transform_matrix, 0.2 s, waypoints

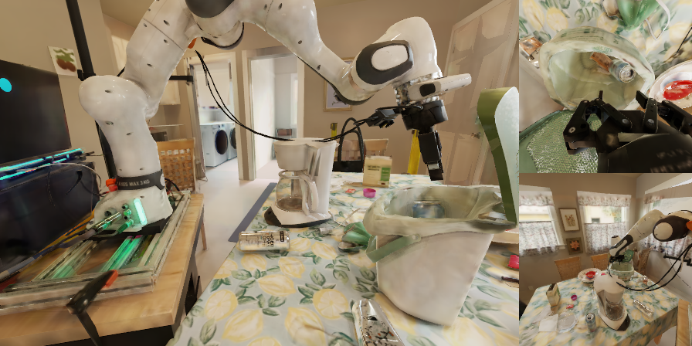R 727 -231 256, 16 -26 -95, 75 66 -5, 77. Camera 268 -629 407, 12 96 -27, 99 -14 -4
matrix: -0.641 0.750 0.163 0.727 0.704 0.659 -0.265 -0.231 -0.306 -0.055 -0.950 0.256; gripper: 0.077

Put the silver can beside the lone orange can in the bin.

matrix: -0.789 0.599 0.137 0.721 0.558 0.792 -0.248 -0.229 -0.258 -0.119 -0.959 0.269
